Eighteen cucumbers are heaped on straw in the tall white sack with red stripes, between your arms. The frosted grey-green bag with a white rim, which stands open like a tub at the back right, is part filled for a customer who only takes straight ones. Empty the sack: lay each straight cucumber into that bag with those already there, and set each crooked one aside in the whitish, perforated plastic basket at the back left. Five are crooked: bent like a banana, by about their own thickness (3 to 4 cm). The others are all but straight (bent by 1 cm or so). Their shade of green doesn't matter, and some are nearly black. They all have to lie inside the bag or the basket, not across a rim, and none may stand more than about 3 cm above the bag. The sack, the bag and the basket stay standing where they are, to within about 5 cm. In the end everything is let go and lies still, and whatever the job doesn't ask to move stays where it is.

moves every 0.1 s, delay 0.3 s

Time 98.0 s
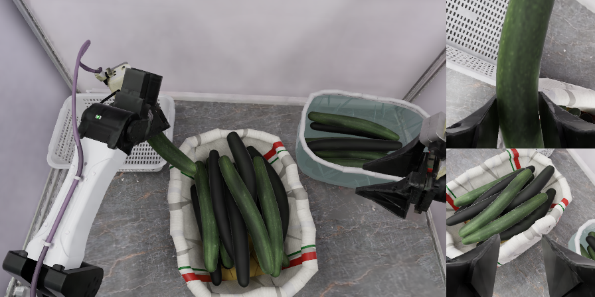C561 R561619302415532543546502589047 L455656351480572566587482546040

L467517515500490496490
L473517514499492497490
L472524515498491497490
L472530516497491498490
L468533517497489499490
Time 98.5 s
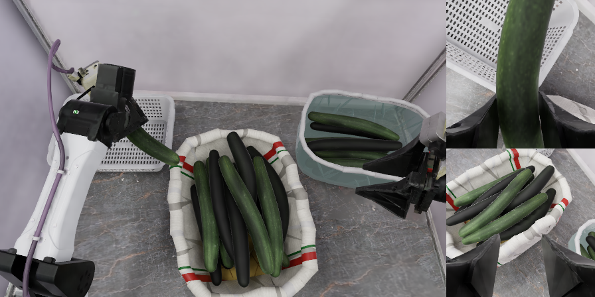C561 R561619302415532543546502589047 L441657354473573563581481556040

L473528514498491499490
L471532513498490500490
L472535512497490501490
L469539514497488501490
L474535513497490501490
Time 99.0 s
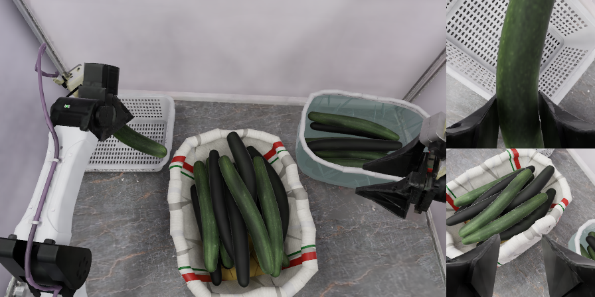C561 R561619302415532543546502589047 L431665358466575557574484565040

L474540511497490501490
L475542509497490502490
L474545510497489503490
L478538510497490502490
L479542508497490503490
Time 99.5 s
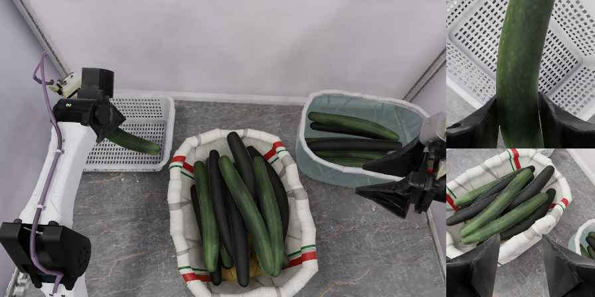C561 R561619302415532543546502589047 L422676362459576551567488573040

L481545506496490503490
L480547506497490504490
L483538504497492503490
L484543502496492503490
L486546500496491503490
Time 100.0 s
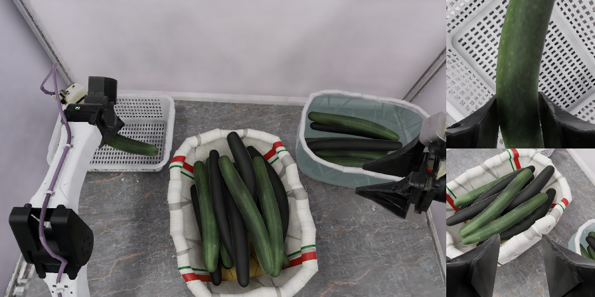C561 R561619302415532543546502589047 L417689365451575544561493579040

L487546501497491504490
L490554499496491505490
L492557497495492505490
L494545496496493504490
L496536496498495503490
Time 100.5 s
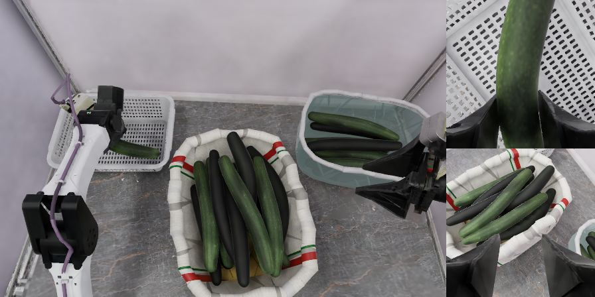C561 R561619302415532543546502589047 L414703367446575538555497584040

L496528497499496503490
L496521497500497502490
L497519497499498502490
L497517496498498502514
L498515494497498502514
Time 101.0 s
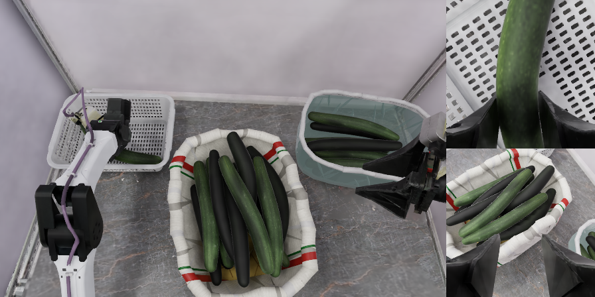C561 R561619302415532543546502589047 L412714367442574534551500586040

L497514493497498502513
L499516491495499500500
L500517489494500500500
L500518488493500500500
L501518488493500500500
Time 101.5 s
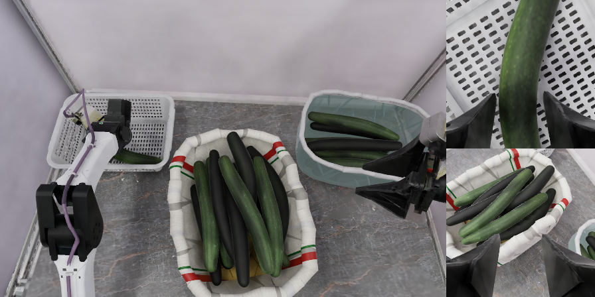C561 R561619302415532543546502589047 L411714369440571537550497587053

L501514489494500500500
L501509490494500500500
L501496492495500500500
L500484494497500500500
L503466499499503499500
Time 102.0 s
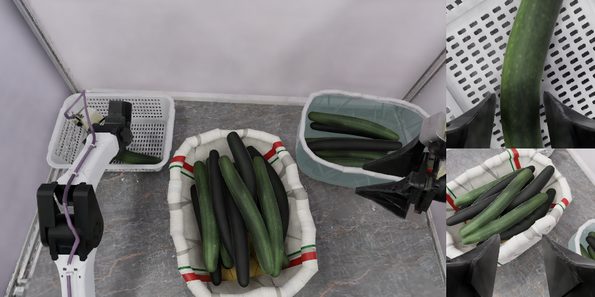C561 R561619302415532543546502589047 L411717367440572535549499587053

L506450504502506497500
L511432511507511496500
L516419516511515495500
L515428513510513495500
L518420517513515495500
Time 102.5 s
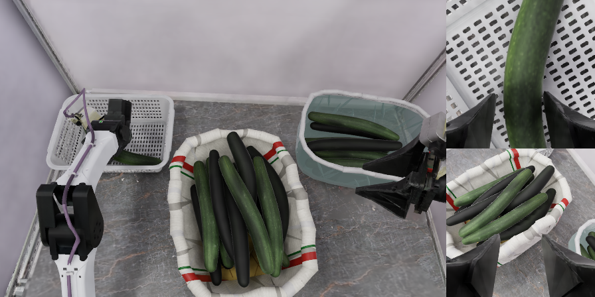C561 R561619302415532543546502589047 L412711367441573534551501586053

L522419518514517494500
L527417517515520494500
L523430513513517495500
L524426513514518495500
L524425514515519495500
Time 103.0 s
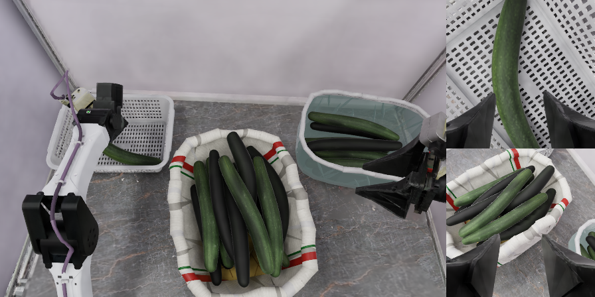C561 R561619302415532543546502589047 L415693372449571548561490579053

L525422516517521495500
L524425513516521495500
L523427511516520496500
L518438510514516497500
L514451506511512498500
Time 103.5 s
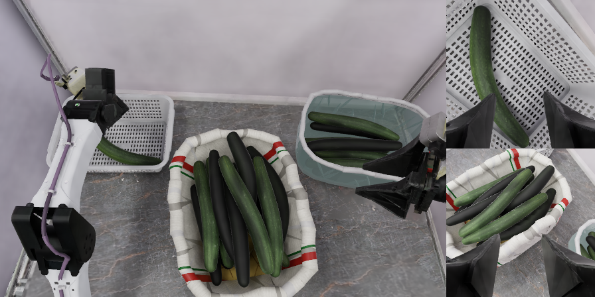C561 R561619302415532543546502589047 L421678376461568563571479567053

L510461504509509498500
L509464503509507498500
L508464502509507499500
L508464502509506499500
L506466502508505499500
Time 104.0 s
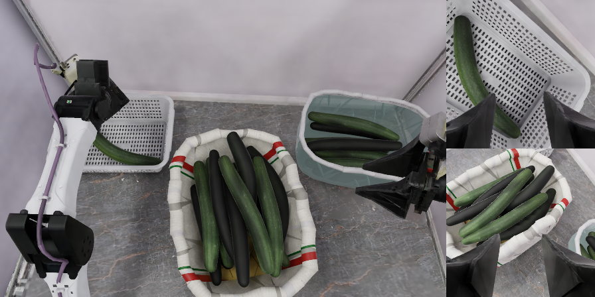C561 R561619302415532543546502589047 L424671378468565569576474559053

L504472503507503499500
L502484503505502499500
L501498502
L500508501
L500512500
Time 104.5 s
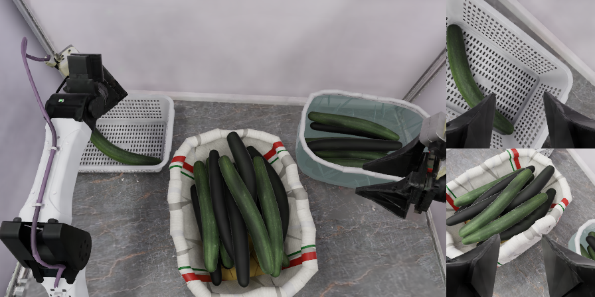C561 R561619302415532543546502589047 L426660378473559576579468553053

L499513500497499500500
L499512500497499500500
L499511500
L500510500
L500510500
L500510500
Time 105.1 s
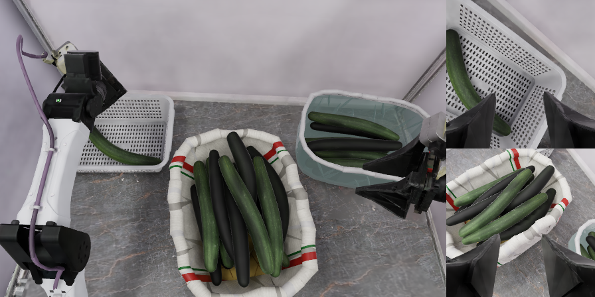C561 R561619302415532543546502589047 L426660378474559577579468552053

L500508500
L500507501
L500506501
L500506501
L499504500
L499502500
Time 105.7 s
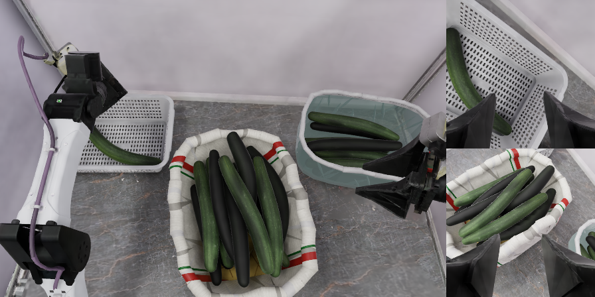C561 R561619302415532543546502589047 L426661378474560576579468552053

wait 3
L502494496500508501500
L504489493500516501500
L508481487501524502500
L508466482504529502500
L509448475509531503500
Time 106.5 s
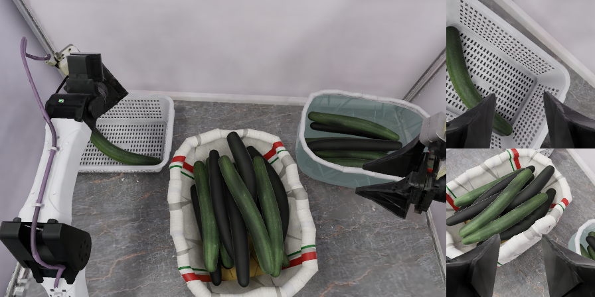C561 R561619302415532543546502589047 L427664378476562575581470551053

L512435472512532503500
L517432467514532503500
L519436465513532503500
L516454471510526503500
L515460470509525503500
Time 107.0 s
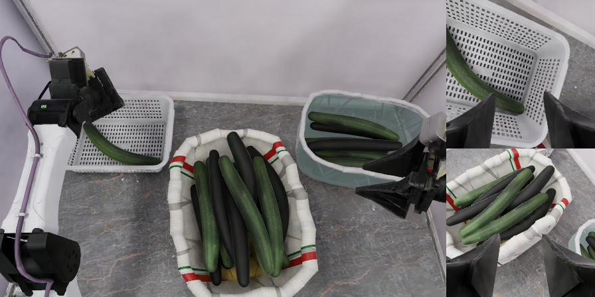C561 R561619302415532543546502589047 L430657371500562579592470524053

L516466465507525503500
L515470466506522503500
L516464460507523503500
L517460457509523503500
L516464458508522502500
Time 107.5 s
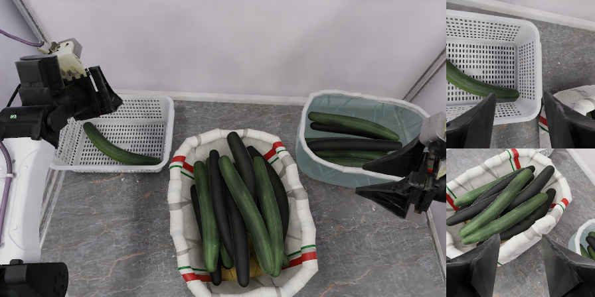C561 R561619302415532543546502589047 L434646361521557580595470497053

R495505501495502498500 L517465455508523502500
R490509502491504496500 L519466454509524502500
R488511503489505495500 L519472456507523502500
R485516506486507494500 L520473453508524502500
R484521508484510493500 L521472451509524502500
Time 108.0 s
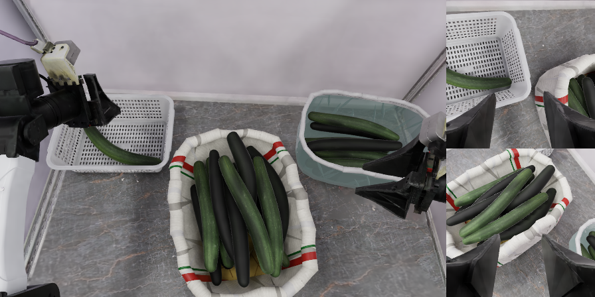C561 R560620302416533542546505589047 L439636350537551577592472474053

R485522509484511493500 L519475454508523502500
R482525511484512493500 L521475451509524502500
R480526512484514492500 L522476449509525501500
R481524513486513493500 L520478454509523501500
R478526513486514493500 L521479452509523500500
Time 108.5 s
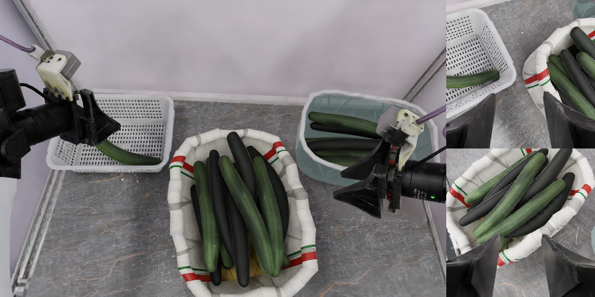C561 R552626302420546538551519584047 L444630336553548570584476452053

R477529515485516492500 L522480451510524500500
R478530516486515493500 L521483455509522500500
R476532516486516493505 L521485455509523500500
R476533516487517493505 L521487455509524499500
R476530514489516493500 L520489458508523499500
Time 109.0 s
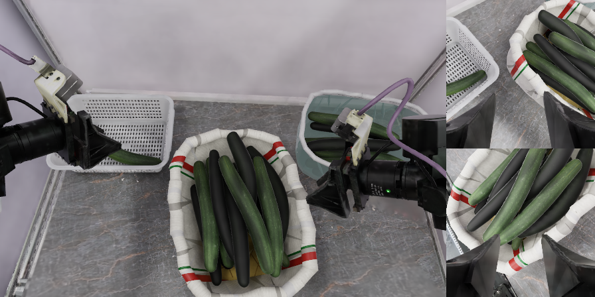C561 R541636302428560533560531574047 L450624323568543560571482432053

R475530513490517493500 L520488460510523498500
R478529513491517494500 L519486462511521497500
R480527512492517494500 L519484464512520497500
R484521512495515495500 L516485468510517496500
R486518512497513496500 L515487472509516496500
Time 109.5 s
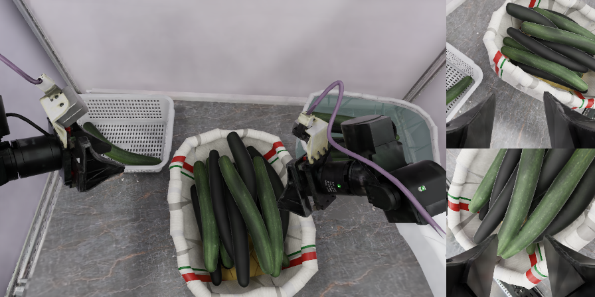C561 R531648303439573530573538557051 L455623312580540545553488416053

R489515511498512497500 L513489476508514496500
R489514510499511497500 L512489479507513496500
R490513510499509497500 L511489481507511495500
R490512509500508498500 L511489482506511495500
R491511509500508498500 L511488483506510495500
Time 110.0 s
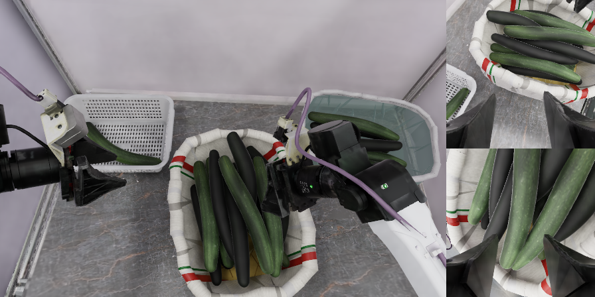C561 R527653304445578530580539546051 L458622307585538538543494410053

R492511508501507498500 L510489483505510495500
R491510508501507498500 L510489484505509495500
R493509508501506498500 L509489486505508495500
R495507509502505498500 L508489488504507495500
R496505509502503499500 L508489489503506495500
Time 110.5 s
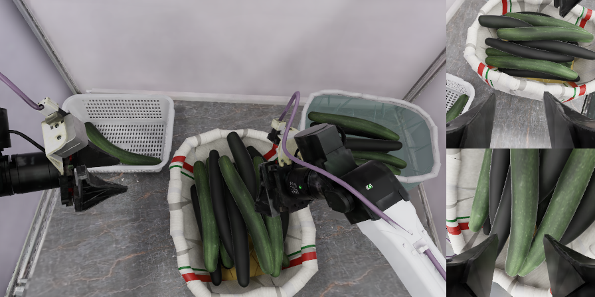C561 R524656304449580531583538540051 L459622305587536533537497407053

R497504509503503499500 L507489490503505495500
R497503508503502500500 L507489491502504495500
R497503508503502500500 L507489491502504495500
R497503507503502500500 L506489491502504495500
R498502504 L505491493502503496500
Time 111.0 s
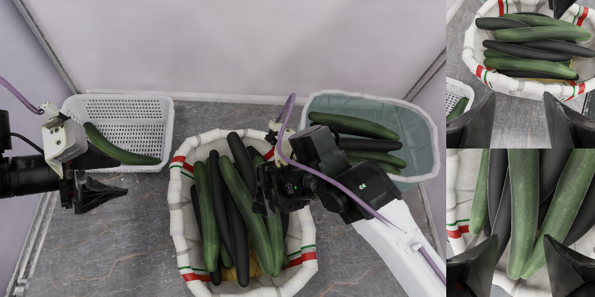C561 R523658304450581531585538537051 L460622304588534531534498406053

R498501502 L503493495502502498500
L501497497
L500499498
hold
hold
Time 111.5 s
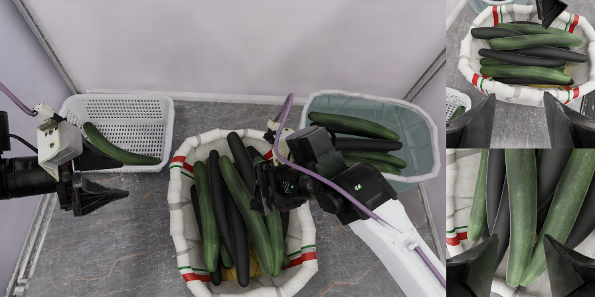C561 R523658306451580534585537537051 L461619302591530529531498405053

hold
hold
hold
L499502501
L499502502
L499502502
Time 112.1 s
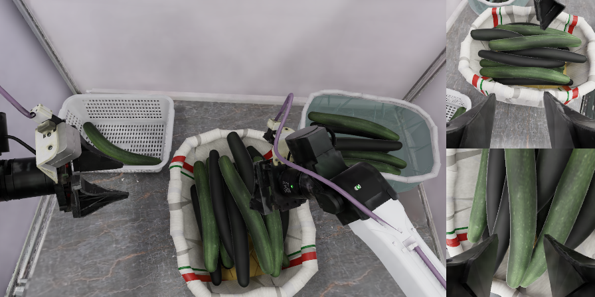C561 R523658306451580534585537537051 L461619301591530529531499405053

R500508498498498498500 L499502502
R498517496495497496500 L499502502
R496525495493497494500 L499502502
R493532495491496493500 L499502502
R492537494490496492500 L499502502
R492538494490496492500 L499502502
R494533494491496493500 L499502502
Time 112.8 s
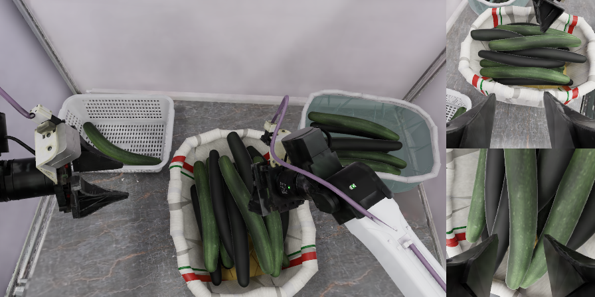C561 R521662305452582530586537537051 L461619301591530529531499405053

R494528496492496494500 L499502502
R497521497494497495500 L499502502
R498516497496498496500 L499502502
R500510498497498497500 L499502502
R501508498498498498500 L499502502
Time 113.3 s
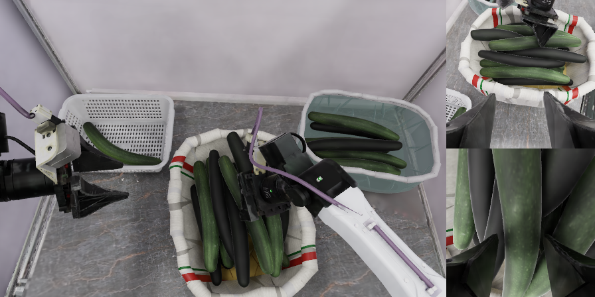C561 R518674304457588519587535536051 L461619301591530529531499405053

R500508497498498498470 L499502502
R501508498498498498470 L499501501
R501508497498498497478 L500501501
R501508498498498498486
R501507498498498498486
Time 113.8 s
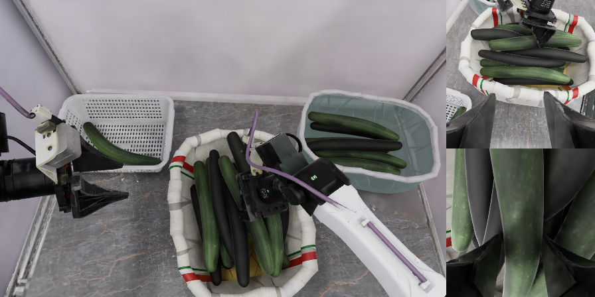C561 R518674304457588519587534536036 L461619302591530529531499405053

R501507498498498498486
R502501499499499499490
R504496499501499500490
R505487500503500502490
R507479501505500503490
R509467503505500503490
R511456506505500503490
R513447507505500503490
R511443511505501504490
R509456509505502504490
R507469504503502504490
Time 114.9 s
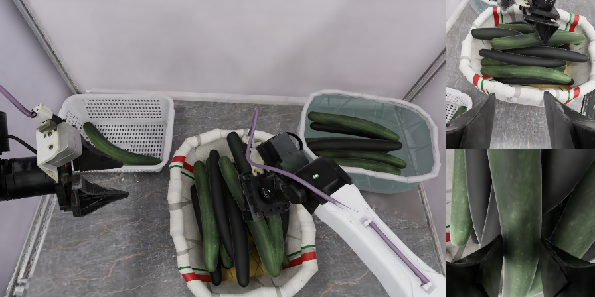C561 R519669304458589518586533538037 L461619302591531529531499405053

R505480500502502504490
R504481501503502505490
R502479504504503506490
R501479505505503506490
R500479505505502506490
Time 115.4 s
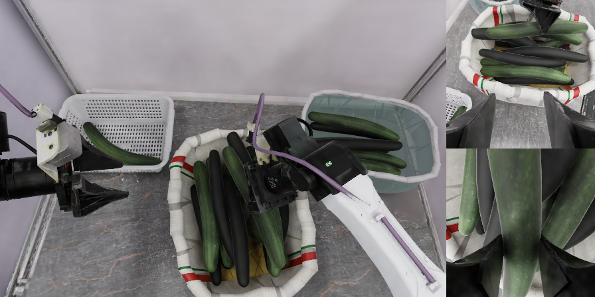C561 R521664305459590518587532538037 L461619302591531529531499405053

R499480503504502506490
R498482501504501505490
R498487498503500504490
R498491498502500503490
R498495499
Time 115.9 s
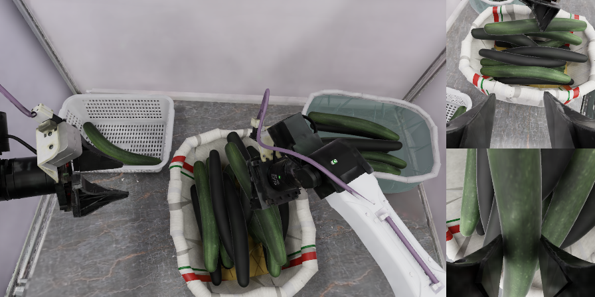C561 R522661307457588521587533538037 L461619302591531529531499405053

R498500501
R498502502
R498503502
R498503502
R498503502
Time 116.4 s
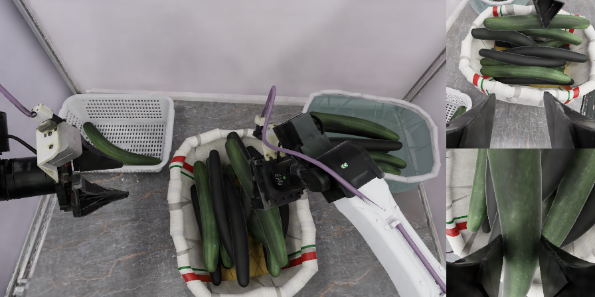C561 R522658305455587522586535538037 L461619302591531529531499405053

R499503502
R499503501
R500503500
R500503500
R500503500
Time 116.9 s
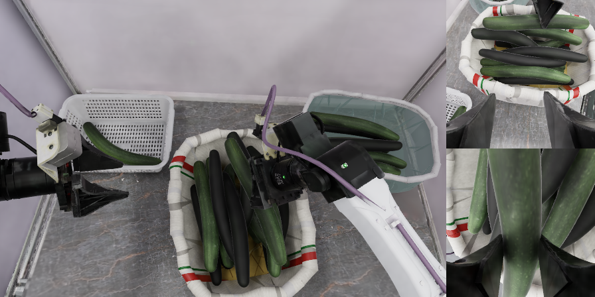C561 R521658306455586523585535538037 L461619302591531529531499405053

R511501505500498497490
R523499511501495494490
R535498516503493491490
R544499519504491489490
R541503513503490489490
R542505511503489488490
R543506513503488487490
R546507516504487486490
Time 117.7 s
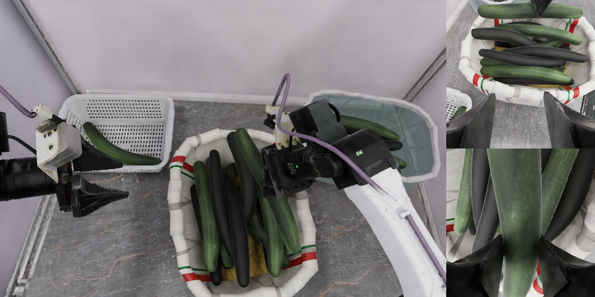C561 R531655313458587526586529543037 L461619302591531529531499405053

R549508519505487485490
R550510519505486484490
R550510519505486484490
R539508513503488487490
R539509514503488487490
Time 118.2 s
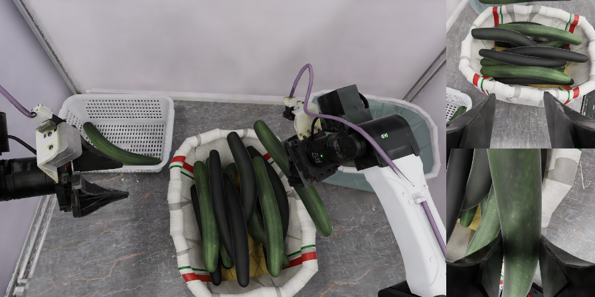C561 R546656320464589528583516554037 L461619302591531529531499405053

R540509515503487487490
R544510519504485486490
R538509514503488488490
R539511515503487487490
R538511516504486487490
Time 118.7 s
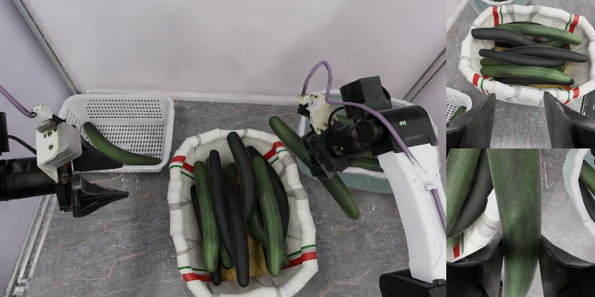C561 R559657327470590531577504564037 L461619302591531529531499405053

R543511521505484487490
R536510518503488489490
R537511521504487489490
R536511523505486489490
R540513525506484489490
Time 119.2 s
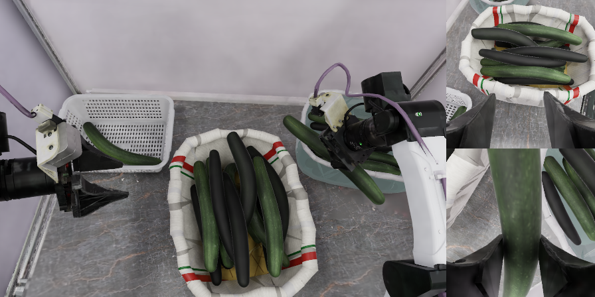C561 R574661335475591533567492574037 L461619302591531529531499405053

R533510521505487490490
R535513522504486491490
R533514523504485491490
R536517526505483491490
R537523526504482492490
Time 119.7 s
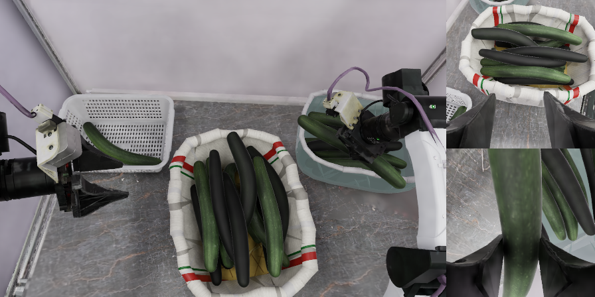C561 R585664341478591534557484580036 L461619302591531529531499405053

R536527525503481493490
R529524523502482494490
R522529520501481496490
R518533516499480497490
R512528509498483498490
